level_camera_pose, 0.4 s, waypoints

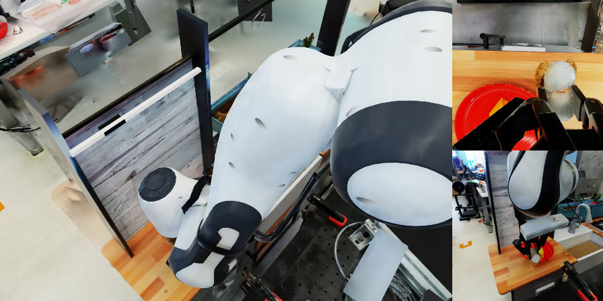R -71 813 306, 13 99 1, -63 9 -77, 30. Camera 916, 0 79 62, 100 0 0
R482703327513599501437509423030

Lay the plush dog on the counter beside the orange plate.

R466716315515599504444512418000
